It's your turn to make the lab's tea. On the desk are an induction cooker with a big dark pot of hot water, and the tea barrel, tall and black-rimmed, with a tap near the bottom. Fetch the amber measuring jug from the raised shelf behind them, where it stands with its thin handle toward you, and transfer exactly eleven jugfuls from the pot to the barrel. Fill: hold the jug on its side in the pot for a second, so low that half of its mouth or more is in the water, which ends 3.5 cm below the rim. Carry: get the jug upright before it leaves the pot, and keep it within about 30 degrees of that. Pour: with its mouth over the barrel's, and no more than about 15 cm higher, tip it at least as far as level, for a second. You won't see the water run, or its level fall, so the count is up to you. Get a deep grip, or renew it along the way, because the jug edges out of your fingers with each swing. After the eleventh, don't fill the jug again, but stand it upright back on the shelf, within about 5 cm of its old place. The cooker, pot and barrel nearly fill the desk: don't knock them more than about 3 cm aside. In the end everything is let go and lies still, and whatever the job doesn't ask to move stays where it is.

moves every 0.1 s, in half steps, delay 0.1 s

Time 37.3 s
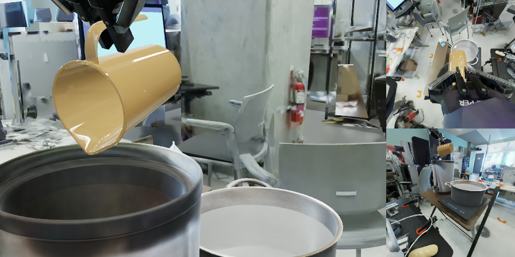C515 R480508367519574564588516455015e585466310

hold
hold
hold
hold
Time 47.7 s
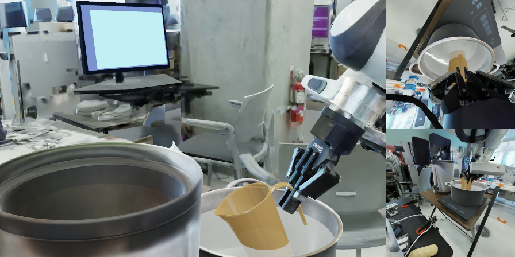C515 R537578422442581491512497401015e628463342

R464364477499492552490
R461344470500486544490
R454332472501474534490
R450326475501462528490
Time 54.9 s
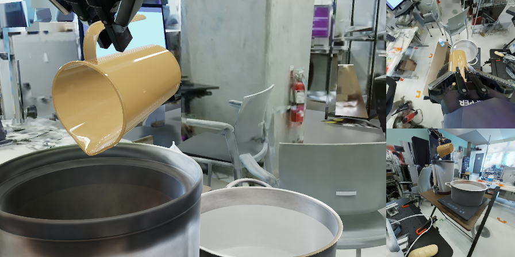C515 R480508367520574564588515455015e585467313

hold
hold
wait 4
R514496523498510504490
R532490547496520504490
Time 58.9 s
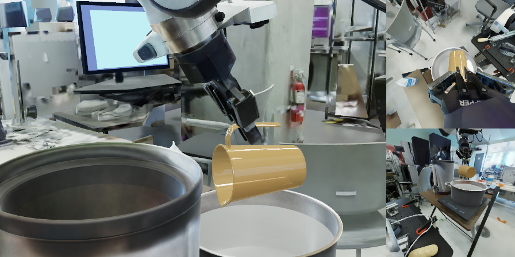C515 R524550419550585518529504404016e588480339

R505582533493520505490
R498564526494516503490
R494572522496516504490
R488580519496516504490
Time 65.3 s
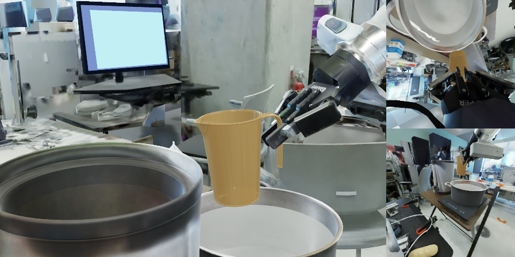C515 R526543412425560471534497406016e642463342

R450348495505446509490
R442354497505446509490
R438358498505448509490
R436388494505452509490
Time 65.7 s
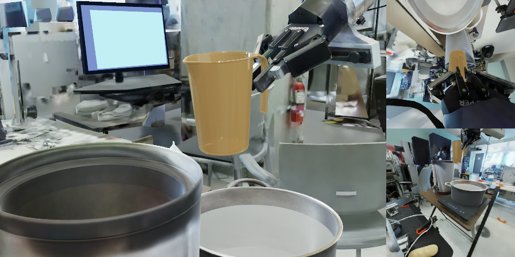C515 R518521406435560453560501420016e637466346

R435416490505456509490
R440444492503464508490
R439462486508470505490
R438472480512474501490
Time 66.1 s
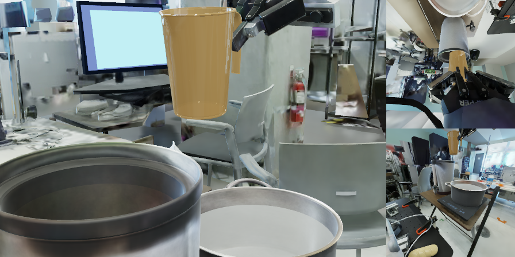C515 R508510400446561442576505435016e628473353

R434474472516476497490
R451476483512484497490
R452486479516488497490
R452498477520490496490
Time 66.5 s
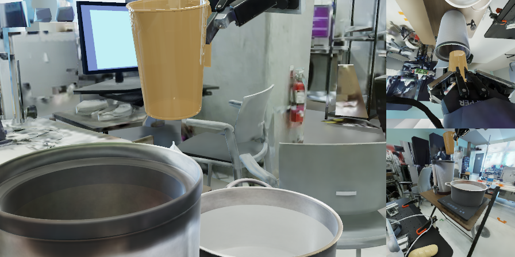C515 R499508392454566440583508445016e619476354

R447508469525488494490
R457504482520492496490
R456510478527496494490
R454518478533498493490
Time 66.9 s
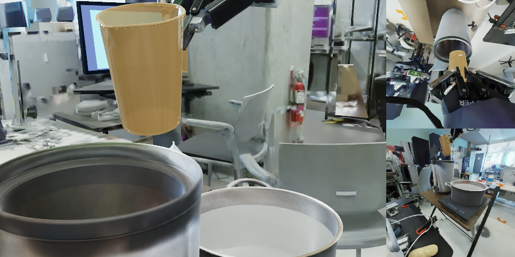C515 R492510384461572443587509452016e614475352

R456524476537500491490
R464514477543504486490
R476500482552508483490
R487488489558512481490
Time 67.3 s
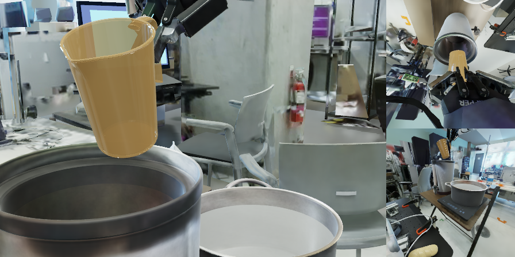C515 R484513377466582455589512455016e609471346

R493480491560512479490
R497480494560514477490
R496482496560514477490
R494484499560514477490
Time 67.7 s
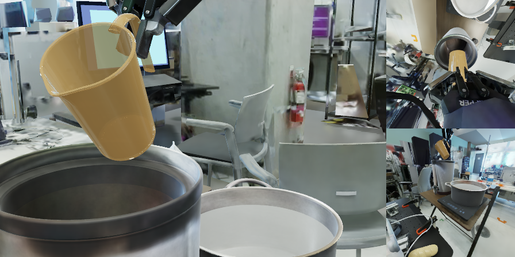C515 R483511372476595480589513456016e606465336

R492484501558512479490
R492484501558512479490
R494484501556512477490
R498484502554512477490
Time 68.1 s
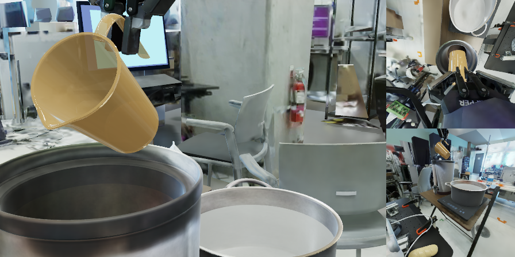C515 R481510369488599508589514456016e602462327

R498482502550512479490
R499478508538510485490
R497476510538510485490
R497476514542510484490
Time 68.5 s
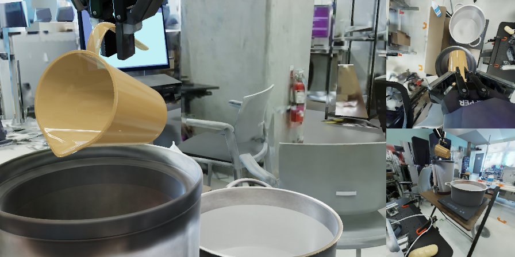C515 R481510366500595530589514456016e597462322

R495478512548510480490
R488484503548510480490
R484490503548510478490
R483494506548512478490
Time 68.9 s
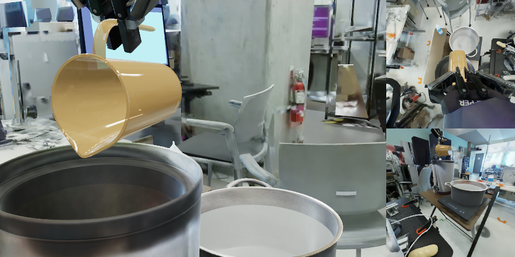C515 R482508366513584553589514456016e592464317

R483496512533510487490
R483498512518506496490
R486494517508504501490
R490488519
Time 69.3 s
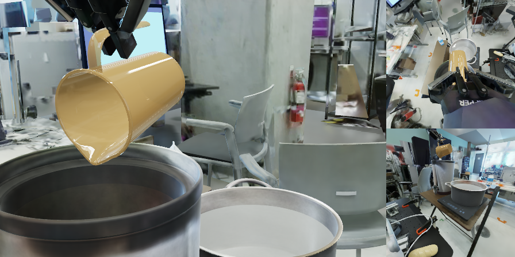C515 R481509365520574564589514456016e586466314

R490486517
R489490513
R489494507
R492500503
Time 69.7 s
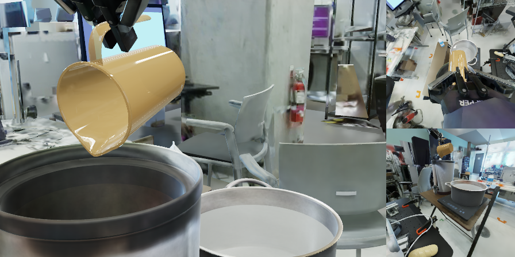C515 R481508367520574564588516455016e586467315

R494502499
hold
hold
hold
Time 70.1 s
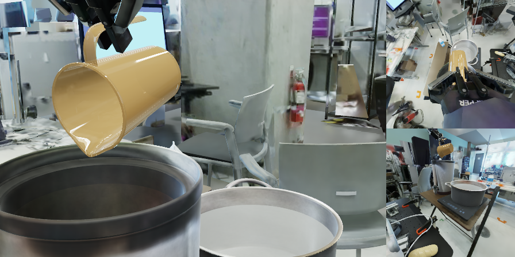C515 R480508367520574564588516455016e585468315

hold
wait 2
R520492524498510502490
R536486547496520502490
R550480567492528503490
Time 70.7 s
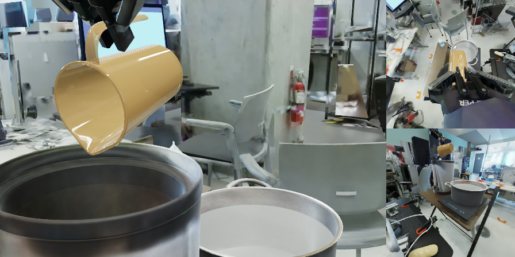C515 R482507370522573564586516452016e585468315

R537488552491522505490
R538500550487522507490
R541506552487524505490
R551508561487526507490
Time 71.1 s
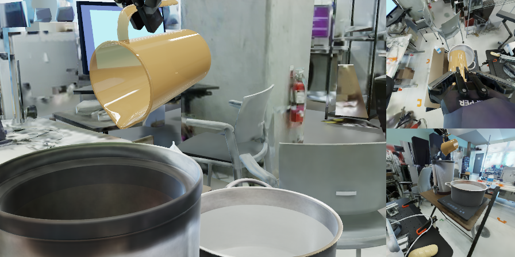C515 R489504380529574560580516442016e585469318

R536510545489520507490
R538514546487520507490
R544518548489522507490
R551522557487524507490
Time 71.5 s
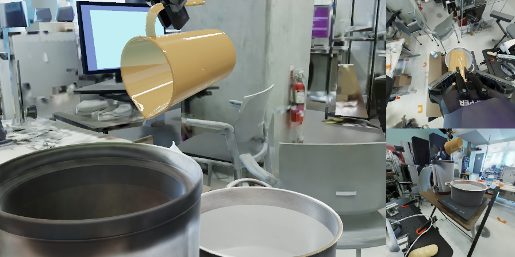C515 R496504389534576555573515433016e586469321

R538520542489518505490
R540526544489518505490
R542530546489522507490
R549536553487526507490
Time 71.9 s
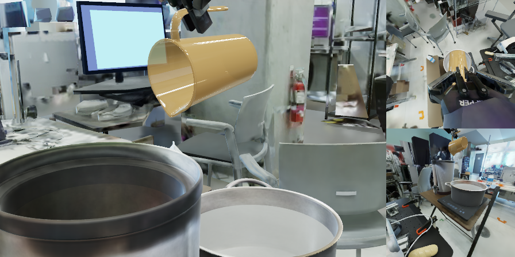C515 R503506397539578550566514426016e587470324

R538530542489520507490
R531548535489520507490
R524566526489522507490
R522584526489524507490
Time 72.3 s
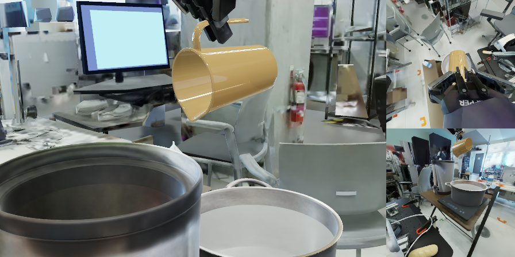C515 R510511404543579543558512419016e587472328

R514568517489518507490
R510574517491516507490
R509580515491516509490
R508592517491518509490
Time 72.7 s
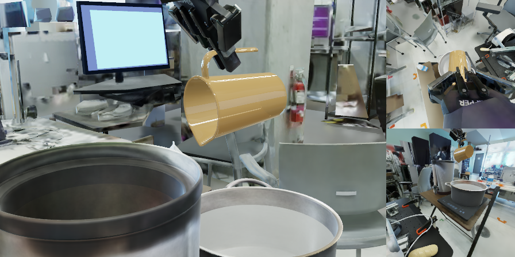C515 R512521408547581536550509414016e586475331

R509576513493514507490
R513580515493514507490
R514582517493516507490
R518592520491518507490
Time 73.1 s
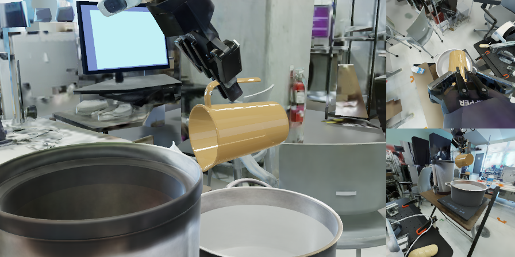C515 R514532411549582531544508410016e586478335

R515572515493514507490
R520572522491516509490
R526572526491520509490
R531580533491524509490
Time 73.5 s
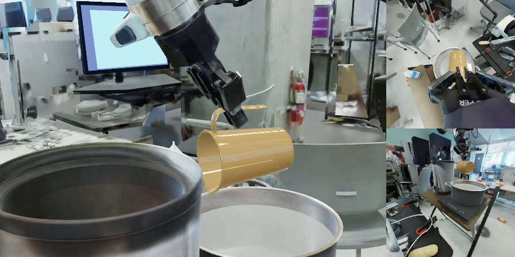C515 R517542415550583525537505407016e586481338

R524564526493520509490
R522570526491520509490
R520574526491520511490
R519582532491524511490
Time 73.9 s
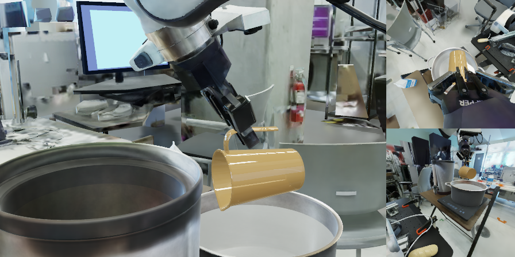C515 R523552419552583518528503404016e586484342

R512564525493518511490
R506572523493518511490
R501578516493518511490
R501586514493518511490
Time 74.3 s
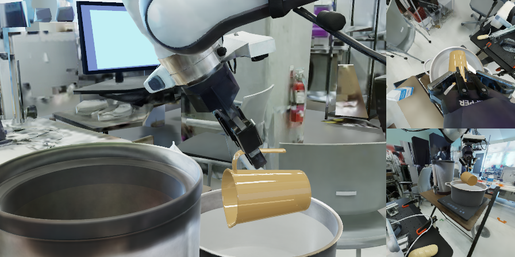C515 R526562423553584512521501402016e586489346

R499572512495516510490
R497566510495514510490
R493558505495512510490
R492552503495510512490
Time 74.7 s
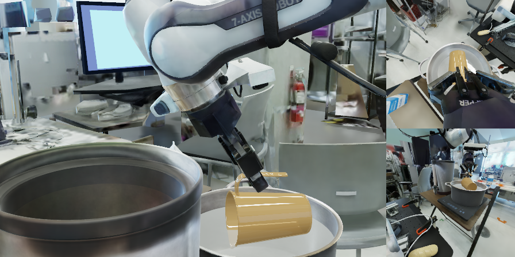C515 R527572425553584508516500401016e585493348

R492546503495510512490
R494540503495510510490
R496532504497508510490
R494530503497508510490
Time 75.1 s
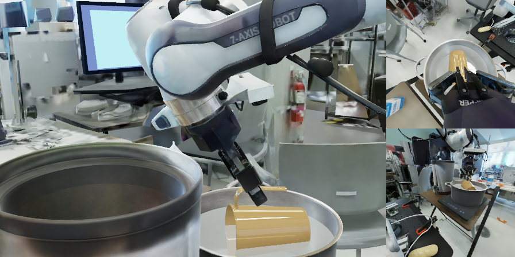C515 R527577425553585507514499401016e585496349

R494528501497508510490
R496528502495508510490
R496528502495508510490
R494522501497508510490
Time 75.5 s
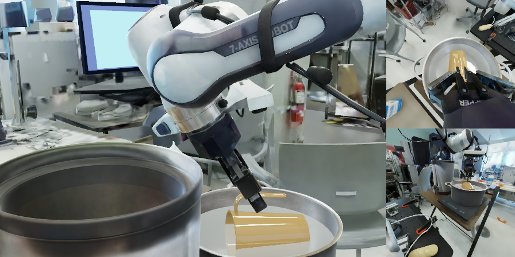C515 R527580426552585506513499401016e584497350

R494518501497506510490
R494512501497506510490
R494510499497506510490
R494508499497506508490
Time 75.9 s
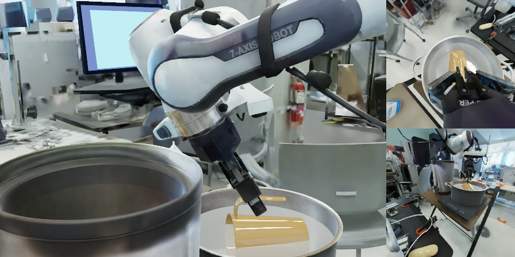C515 R527581426552585506512499401016e584498350

R494508499497506508490
R496508500497504508490
R498506500497504506490
hold
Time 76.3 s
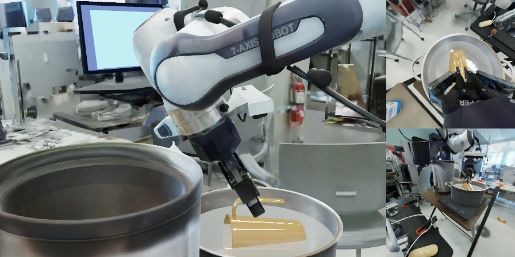C515 R527582426549587504510499401016e585498351

hold
R498500496
R498500496
hold
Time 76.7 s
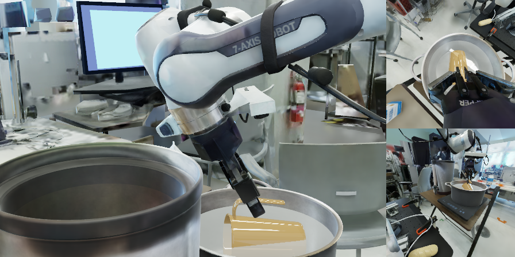C515 R527582426548587503509498400016e585498351

hold
hold
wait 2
R510492499499498516490
R516484499497498532490
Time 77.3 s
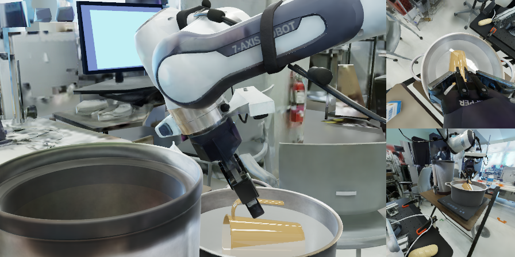C515 R526583426547588503510499400016e588496352

R528474499496498546490
R545460494495498550490
R554458485495496550490
R554464477495494550490
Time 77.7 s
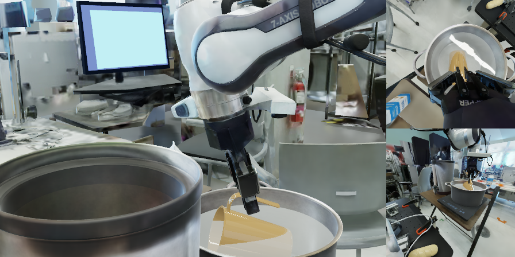C515 R526581429521598501508499400016e600485353

R553474473495492550490
R551482473497490550490
R548488476497490550490
R546490478497492550490
